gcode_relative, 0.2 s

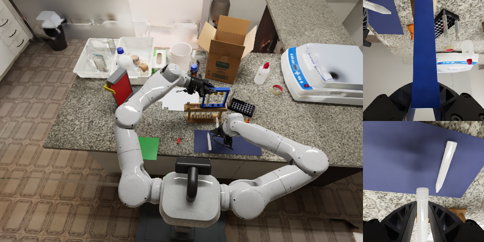R 410 -157 93, 36 15 -92, -22 97 8, 15. L 558 -105 287, 9 -90 -42, 99 10 0, 20. Camera -166 30 1079, 54 3 -84, 8 -100 1

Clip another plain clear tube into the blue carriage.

T1 G91 G1 X15.0 Y2.5 Z10.0 A2.0 B-7.6 C3.0 S0.0
T2 G91 G1 X0.0 Y0.0 Z0.0 A0.0 B0.0 C0.0 S0.0
